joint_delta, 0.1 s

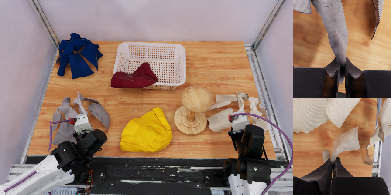R joints -7 7 20 -50 6 -27, 152 -358 93, 78 -20 -59, 9 -90 42, 6. L joints -51 23 17 -52 -44 -54, 152 273 56, 77 16 -62, 25 -96 7, 7. Camera -170 13 951, 51 3 -86, 2 -100 -2

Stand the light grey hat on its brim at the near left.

R498481467523511510494 L503505496502488498493
